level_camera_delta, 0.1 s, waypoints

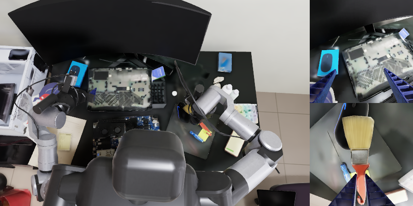R 240 1129 289, 1 100 0, 80 0 59, 20. L -319 990 425, 28 59 76, 94 1 -35, 103. Camera 1210, 1 95 32, 100 -1 0

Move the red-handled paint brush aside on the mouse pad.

R520500550500499500480
